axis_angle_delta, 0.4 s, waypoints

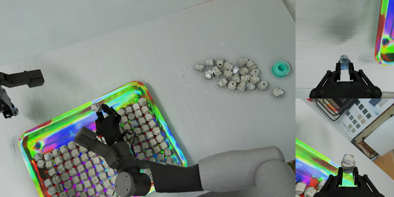R 472 106 143, 92 23 -31, 38 -69 62, 20. L 537 381 94, 1 0 -100, -97 -25 -1, 17. Camera 108 33 1162, 35 -6 -94, -17 -99 0

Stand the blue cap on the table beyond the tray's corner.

right position: 1.9 -5.5 -0.8; rotation: -0.80 -0.30 -0.52 10.8; gripper: 0.0
left position: 0.0 0.0 0.0; rotation: -0.13 0.99 0.06 0.5; gripper: 0.0
